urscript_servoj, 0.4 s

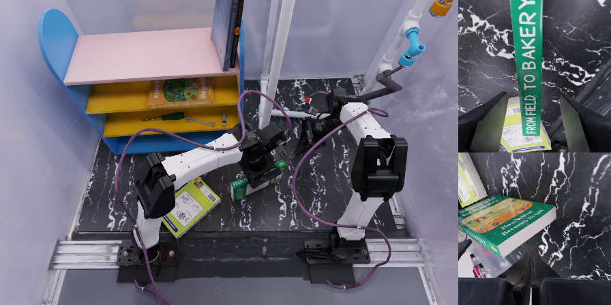R joints -1 105 82 -64 -43 -8, 316 -197 127, 4 68 -74, 17 -73 -66, 0. L joints -59 113 102 -65 1 7, 211 -37 137, 12 -23 -97, -91 -41 -2, 59. Camera -181 18 963, 51 2 -86, 0 -100 -3
servoj([-0.0125, 1.8387, 1.4288, -1.1180, -0.7567, -0.1468]) # right
rq_move(255) # right
servoj([-1.0284, 1.9644, 1.7877, -1.1380, 0.0118, 0.1158]) # left
rq_move(102) # left

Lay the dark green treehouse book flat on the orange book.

servoj([-1.0324, 1.9740, 1.7315, -1.0715, -0.0178, 0.1014]) # left
rq_move(99) # left
